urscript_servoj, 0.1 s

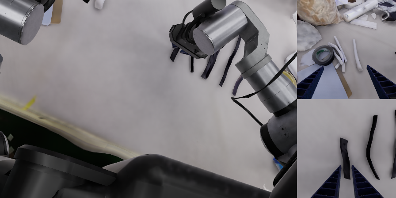R joints -69 -16 60 -59 -51 77 -24, 440 -29 18, 19 -3 -98, -17 -99 -1, 26. L joints -3 28 24 -126 46 73 102, 443 320 215, 80 -21 -56, -25 -97 -1, 103. Camera 78 246 848, 21 -26 -94, 29 -90 32
servoj([-1.2004, -0.2740, 1.0512, -1.0316, -0.8884, 1.3507, -0.4236]) # right
rq_move(191) # right
servoj([-0.0597, 0.4849, 0.4126, -2.2057, 0.8091, 1.2751, 1.7767]) # left
rq_move(0) # left

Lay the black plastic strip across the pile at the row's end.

servoj([-1.1985, -0.2773, 1.0520, -1.0363, -0.8877, 1.3518, -0.4225]) # right
